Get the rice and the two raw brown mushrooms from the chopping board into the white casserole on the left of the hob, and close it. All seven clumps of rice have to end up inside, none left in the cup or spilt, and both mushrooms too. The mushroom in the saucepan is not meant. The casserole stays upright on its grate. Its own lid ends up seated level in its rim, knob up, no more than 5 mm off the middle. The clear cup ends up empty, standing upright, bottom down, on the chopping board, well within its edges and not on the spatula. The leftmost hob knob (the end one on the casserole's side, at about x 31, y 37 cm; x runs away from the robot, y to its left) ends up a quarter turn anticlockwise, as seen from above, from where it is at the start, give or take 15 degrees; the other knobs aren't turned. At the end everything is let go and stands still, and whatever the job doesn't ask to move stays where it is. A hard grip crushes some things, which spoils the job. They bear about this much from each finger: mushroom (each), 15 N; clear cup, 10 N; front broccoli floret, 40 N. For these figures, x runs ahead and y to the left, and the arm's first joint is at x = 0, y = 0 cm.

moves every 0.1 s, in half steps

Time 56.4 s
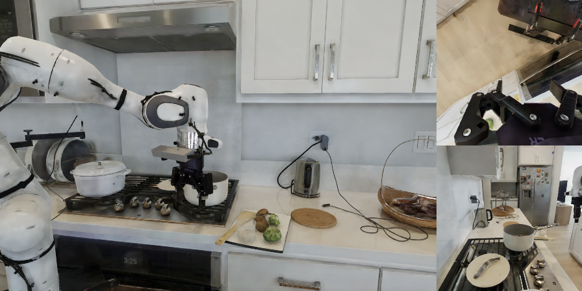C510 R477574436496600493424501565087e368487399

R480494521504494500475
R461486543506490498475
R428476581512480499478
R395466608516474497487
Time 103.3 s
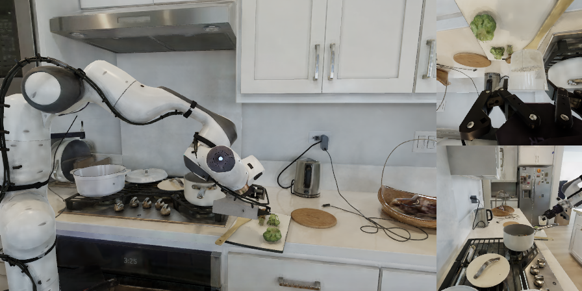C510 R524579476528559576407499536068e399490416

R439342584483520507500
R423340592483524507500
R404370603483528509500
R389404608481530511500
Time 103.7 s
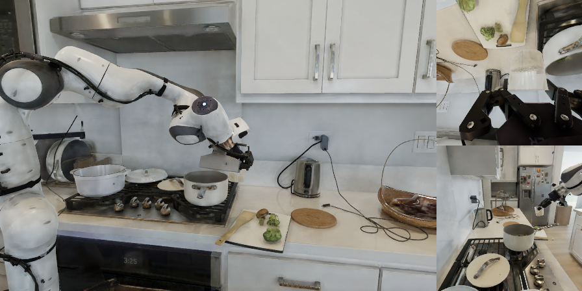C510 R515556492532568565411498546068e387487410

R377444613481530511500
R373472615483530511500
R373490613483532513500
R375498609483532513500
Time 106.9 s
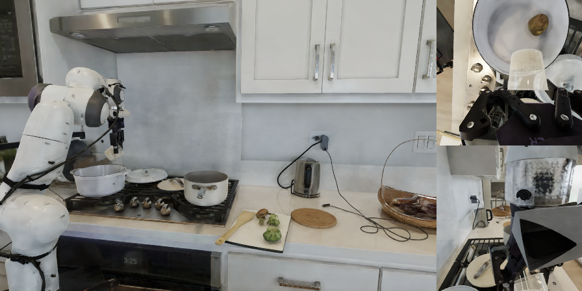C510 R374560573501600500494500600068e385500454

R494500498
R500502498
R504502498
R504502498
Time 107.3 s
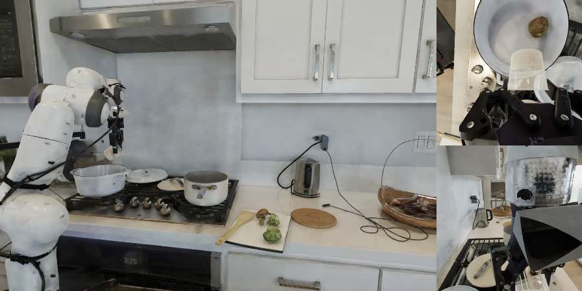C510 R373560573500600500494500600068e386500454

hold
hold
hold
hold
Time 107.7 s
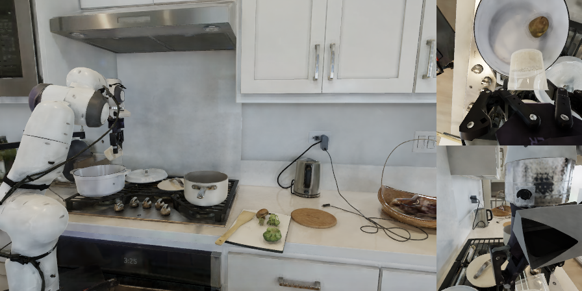C510 R374560573499600500493500600068e386500454

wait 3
R482514499499500508500
R466526497499500518500
R440546495498500530500
R424562498499500540500
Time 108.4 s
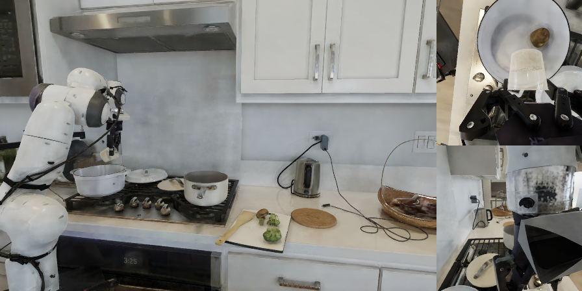C510 R367564571489599498493502600068e387500454

R418570500500502546500
R416574502500502548500
R428568501500502548500
R436562501500502548500
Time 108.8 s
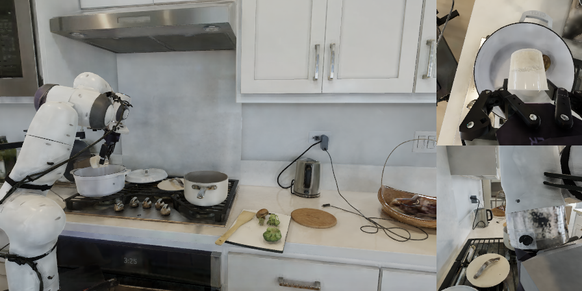C510 R354574570464593496492502600068e390501454

R448554504500502550500
R454548504500502550500
R459540507500502550500
R461532507500504550500
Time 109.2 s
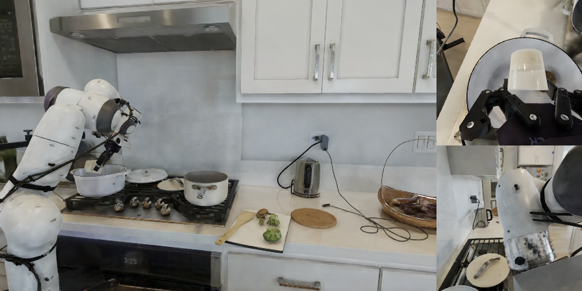C510 R347581569440580494492501600068e396503456

R463520509500504550500
R465512507498504550500
R475498510498504548500
R483488509498502548500
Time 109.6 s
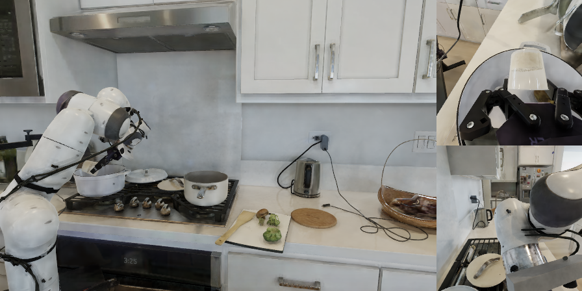C510 R343582570422562494493500600068e402508458

R489484507499502542500
R494482504497500534500
R496486502498500522500
R496490502497498512500
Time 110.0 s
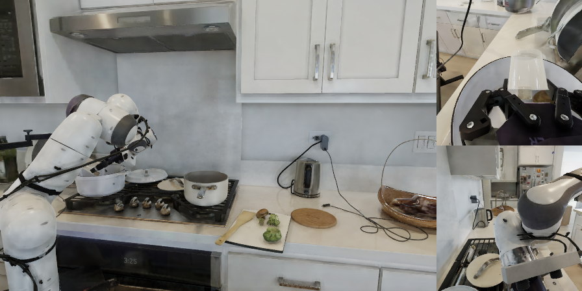C510 R342581570413549495494499600068e407511459

R494492502498498506500
R494494502
R496494502
R500496502
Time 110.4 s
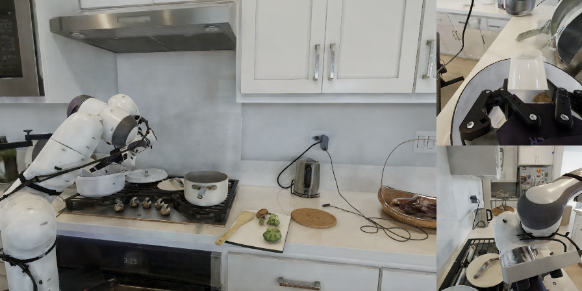C510 R342580570412547494493499600068e408512460

hold
hold
hold
hold
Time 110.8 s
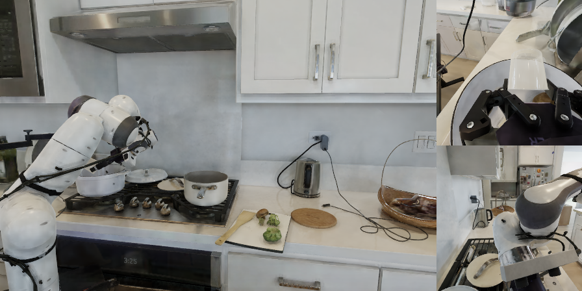C510 R342580570412546494493499600068e408512460

hold
hold
hold
hold
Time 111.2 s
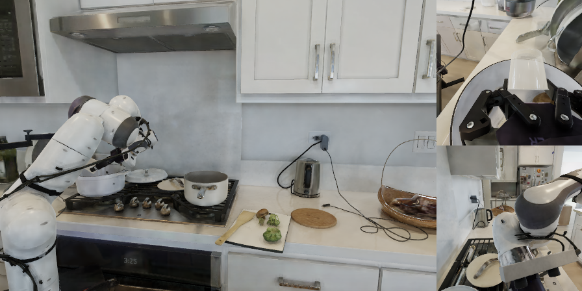C510 R342580570412546494493500600068e408513460

hold
hold
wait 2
R510492501501500484500
R516482501502500470500
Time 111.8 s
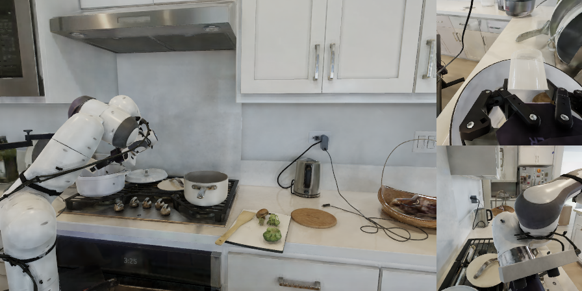C510 R342580571412548494493501600068e407512460

R530464500504500448500
R540446497505500430500
R565422495506500420500
R585406494506500416500
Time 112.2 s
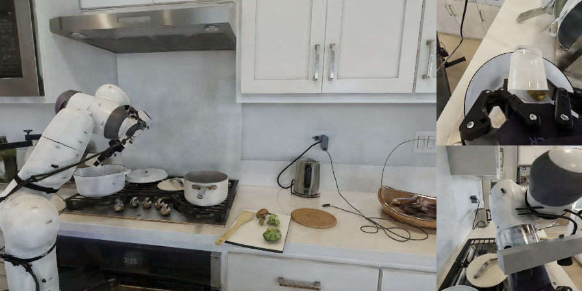C510 R348572572431572494493501600068e400506457

R615396493508500418500
R637396494508500420500
R660418486509494429500
R672438479511488437500
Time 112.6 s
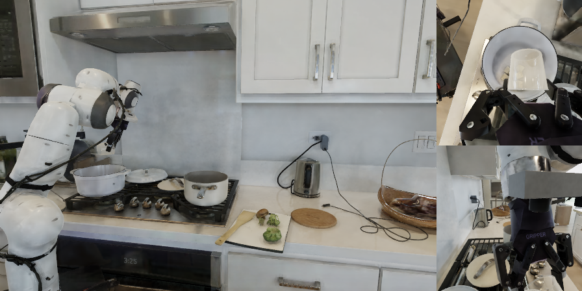C510 R368556570465594498492499600068e392500452

R679466468512480447500
R684486458512472453500
R684496450511468455500
R685502440511466455500
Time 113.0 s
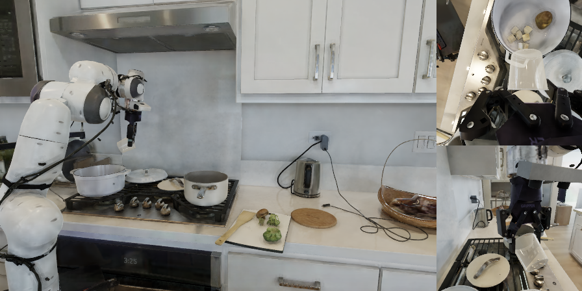C510 R395550566489599502481496598068e390496447

R683504438511464455500
R681506438513464455500
R679506435514462453500
R678508431514462453500
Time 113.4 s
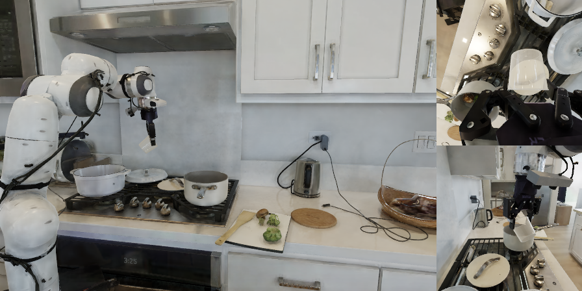C510 R424548560508599509467494594068e389492437

R674510425514462453500
R671512419513462455500
R665514408515462457500
R660516402515460459500
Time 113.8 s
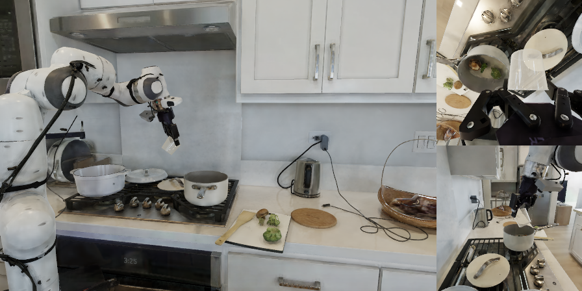C510 R452546550526594521452494587068e385488427

R650518395515460461500
R641520390517460465500
R633524386517460467500
R629524381518460469500
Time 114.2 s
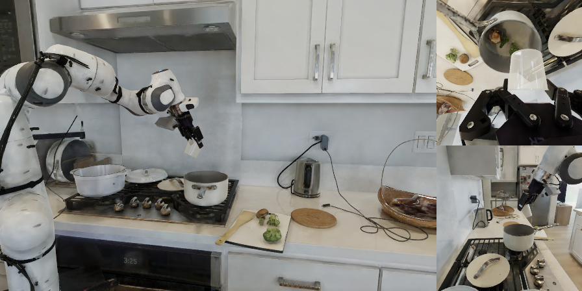C510 R477546535536587535437494578068e381486419

R624526379518460471500
R620526377518460473500
R618526377518460473500
R611524386516462473500
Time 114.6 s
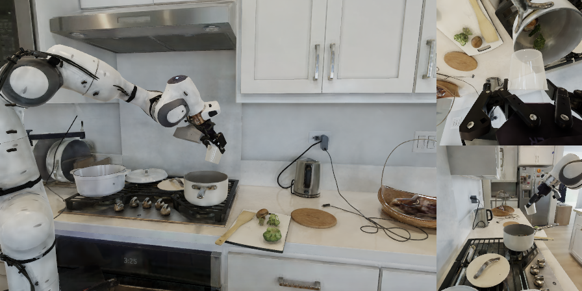C510 R499548516536578551424492565068e381486414

R574520423512470477500
R580522426512470477500
R594524425512468475500
R611548412514468473500
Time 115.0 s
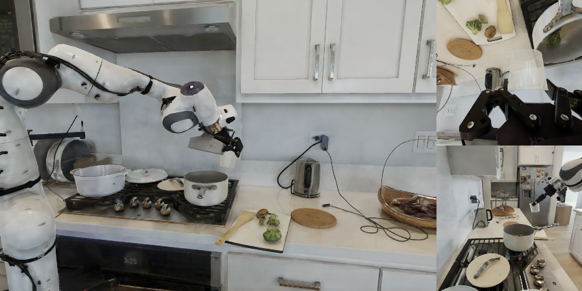C510 R512548502535569564416493554068e385486412

R626570403516468473500
R608612420514474475500
R591648439512480477500
R565678461509486481500
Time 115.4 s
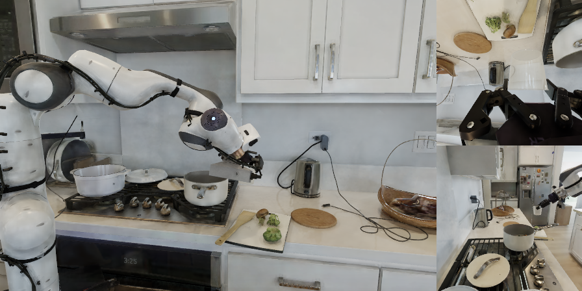C510 R527561487535556575410496544068e395489415

R546696473507490485500
R531686482503494488500
R521672486501494492500
R511646491498496494500
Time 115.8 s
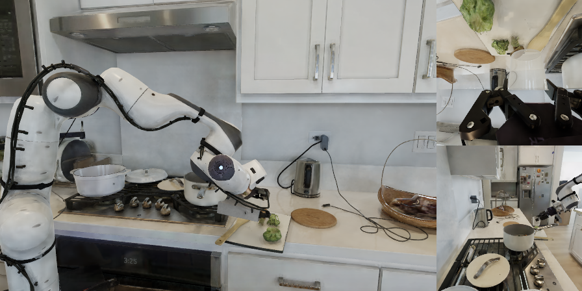C510 R531586485535551578409497542068e407494423

R507626492496496494500
R504598494496496494500
R502580496496496496500
R500566496496498496500
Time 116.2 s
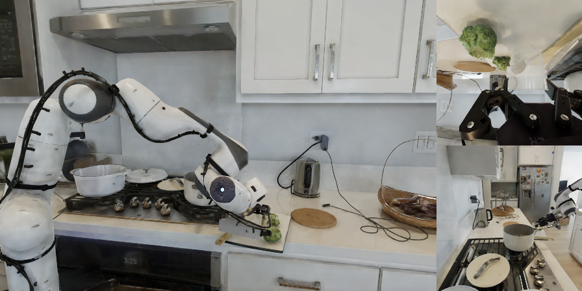C510 R532598485535551579409498542068e414497426

R500560496496498496500
R496548496
R496540496
R494532496
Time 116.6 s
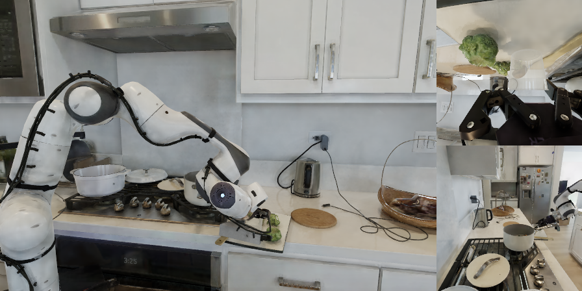C510 R533601485536551578409499542068e415499427

R494528496
R494528496
R494530494
R494528494
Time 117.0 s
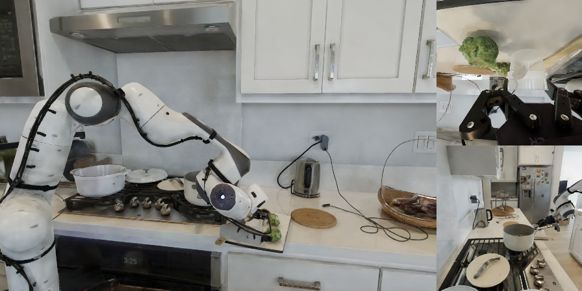C510 R533603485535551579409500541068e416499427

R494522494
R494512498
R496502500
R496500500
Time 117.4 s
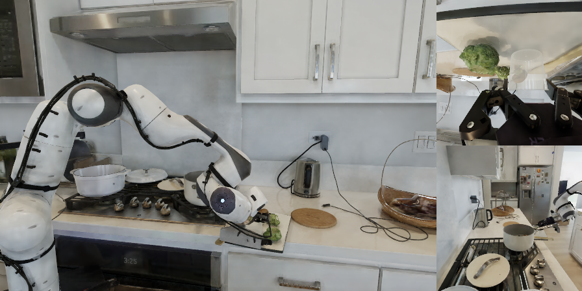C510 R532605484535551578409500541068e417500427

R496500500
R496500500
R496500500
R496500498
R496500498
R496500498
R496500498
R496500498
R496500498
hold
R498500498498500500513
R498500500498500500513
R500498500498500500511
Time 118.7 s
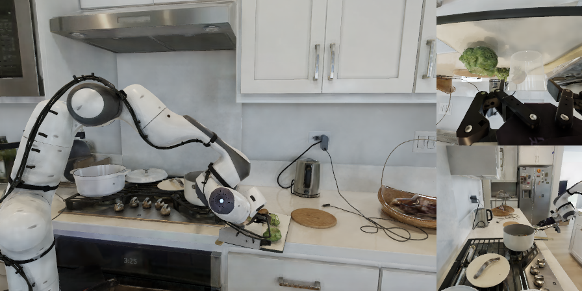C510 R532606484535552578409500541080e417499427

R502496502
R502494502
R502494502
R502496502
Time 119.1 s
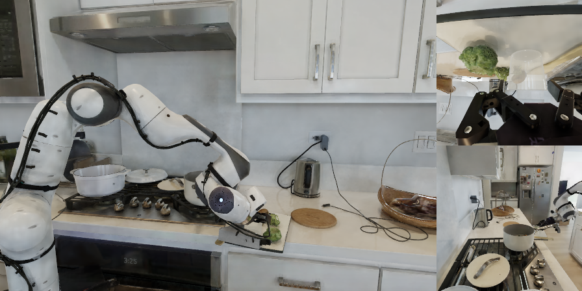C510 R532605484536552578409501541081e417499427

hold
hold
hold
hold
R502472500
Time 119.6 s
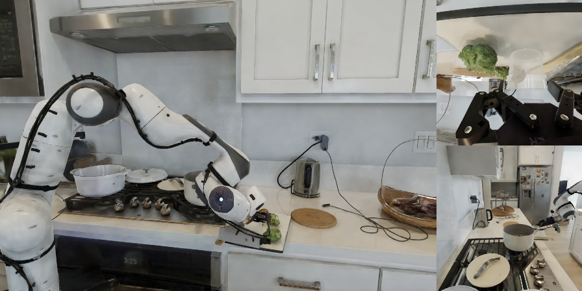C510 R532605484535552578409501541081e416499427

R502444498
R507414511488496501500
R510396523476490500500
R515420539460484501500
